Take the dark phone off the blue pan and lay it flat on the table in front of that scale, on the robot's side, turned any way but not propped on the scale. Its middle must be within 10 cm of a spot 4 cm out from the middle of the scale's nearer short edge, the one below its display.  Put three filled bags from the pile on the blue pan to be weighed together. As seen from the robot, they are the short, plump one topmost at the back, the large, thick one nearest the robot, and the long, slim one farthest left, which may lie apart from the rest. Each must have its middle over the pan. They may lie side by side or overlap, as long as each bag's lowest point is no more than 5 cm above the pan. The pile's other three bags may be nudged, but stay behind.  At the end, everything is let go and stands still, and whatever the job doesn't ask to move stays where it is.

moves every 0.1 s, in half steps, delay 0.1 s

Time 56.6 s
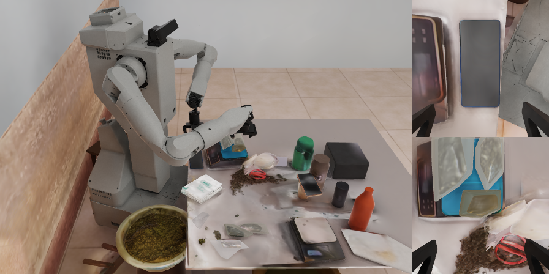C534 R550781660496591541600500510089e471737566 L487804687503594466400501493088e502727810

hold
hold
hold
hold
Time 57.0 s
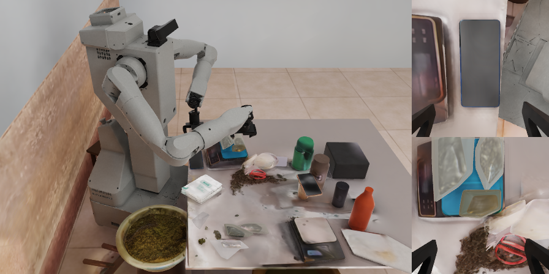C534 R550781660496591541600500510089e471737566 L487804687503594466400501493088e502727810

done
